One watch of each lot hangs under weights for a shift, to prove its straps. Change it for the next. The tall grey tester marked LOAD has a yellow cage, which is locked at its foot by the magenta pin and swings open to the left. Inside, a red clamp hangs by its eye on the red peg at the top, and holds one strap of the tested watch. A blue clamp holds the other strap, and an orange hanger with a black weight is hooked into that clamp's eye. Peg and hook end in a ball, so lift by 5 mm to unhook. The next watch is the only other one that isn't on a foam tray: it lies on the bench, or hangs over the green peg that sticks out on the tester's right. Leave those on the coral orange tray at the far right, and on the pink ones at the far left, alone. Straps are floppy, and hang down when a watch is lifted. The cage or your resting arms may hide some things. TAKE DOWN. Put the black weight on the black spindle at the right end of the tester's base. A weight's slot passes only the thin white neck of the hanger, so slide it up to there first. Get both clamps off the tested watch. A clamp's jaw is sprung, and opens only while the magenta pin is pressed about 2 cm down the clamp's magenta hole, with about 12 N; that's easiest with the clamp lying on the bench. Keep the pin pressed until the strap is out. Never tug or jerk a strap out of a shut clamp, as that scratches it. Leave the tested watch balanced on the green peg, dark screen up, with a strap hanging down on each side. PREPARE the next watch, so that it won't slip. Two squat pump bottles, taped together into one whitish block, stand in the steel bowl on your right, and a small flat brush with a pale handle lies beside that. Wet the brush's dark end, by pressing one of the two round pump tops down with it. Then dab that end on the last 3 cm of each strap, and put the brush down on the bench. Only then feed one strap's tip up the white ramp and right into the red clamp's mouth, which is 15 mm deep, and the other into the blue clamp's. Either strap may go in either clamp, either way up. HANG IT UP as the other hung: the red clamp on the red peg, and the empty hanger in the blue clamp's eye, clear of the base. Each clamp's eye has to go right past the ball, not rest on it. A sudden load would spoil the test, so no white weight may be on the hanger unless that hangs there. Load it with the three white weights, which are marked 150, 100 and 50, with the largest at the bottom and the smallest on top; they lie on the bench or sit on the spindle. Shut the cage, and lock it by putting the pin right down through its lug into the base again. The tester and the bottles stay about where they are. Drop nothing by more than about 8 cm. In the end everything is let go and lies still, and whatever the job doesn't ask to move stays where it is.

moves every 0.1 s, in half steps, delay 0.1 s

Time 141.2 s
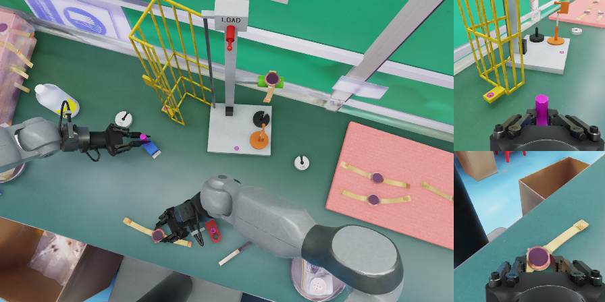C577 R448746243440573467453501588037e560637232 L441734312582554518521501402017e331632259

R516486560500530500490
R518490568501532502490
R521496569501534502490
R523500568500536500490
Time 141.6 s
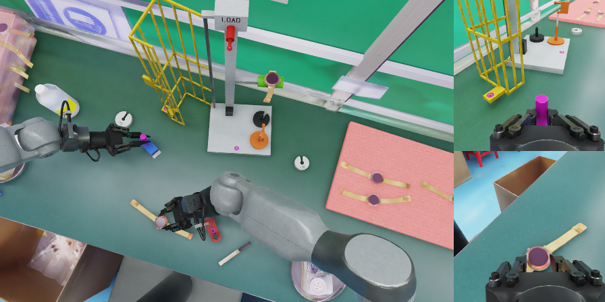C577 R450744255434573480472501596037e564637227 L441734312582554518521501402017e331632259

R522500566500536500490
R520498567500534500490
R513498540500520500490
R517498533500512500490
